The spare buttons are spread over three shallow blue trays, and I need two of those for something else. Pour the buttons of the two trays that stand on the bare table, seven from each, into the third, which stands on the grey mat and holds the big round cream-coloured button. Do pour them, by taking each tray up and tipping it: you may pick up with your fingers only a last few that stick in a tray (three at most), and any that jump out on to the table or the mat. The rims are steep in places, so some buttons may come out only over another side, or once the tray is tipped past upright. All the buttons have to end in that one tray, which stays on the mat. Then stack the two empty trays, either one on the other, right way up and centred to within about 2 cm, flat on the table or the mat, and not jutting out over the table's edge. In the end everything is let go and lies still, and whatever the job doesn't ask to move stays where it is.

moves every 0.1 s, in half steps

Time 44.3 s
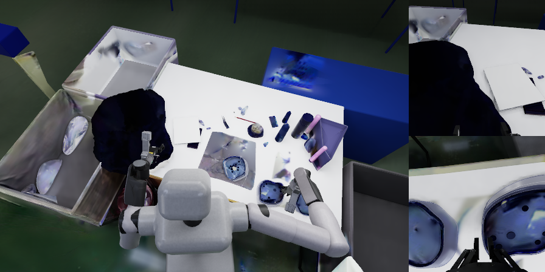C560 R619825337500600500408500540013e616724267 L430793401507560580600501491071e416782274

R492502502
R494500500
R496498502
R496498502
R496498500
R496498500
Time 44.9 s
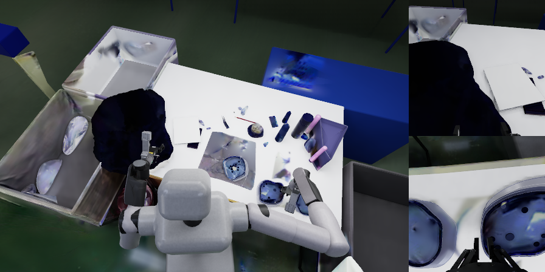C560 R618826337500600500408500539013e616724267 L430793401507560580600501491071e416782274

hold
hold
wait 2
R498516500
R496532498
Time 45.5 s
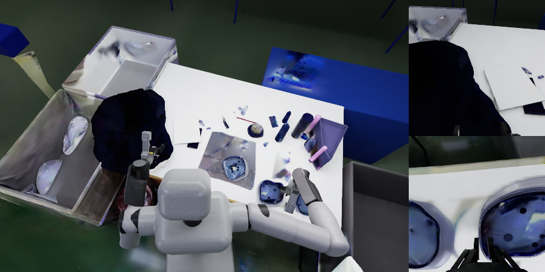C560 R617827337499600501408499539013e616724268 L430793401507560580600501491071e416782274

R500536498
R502532498
R504522500
R502516500
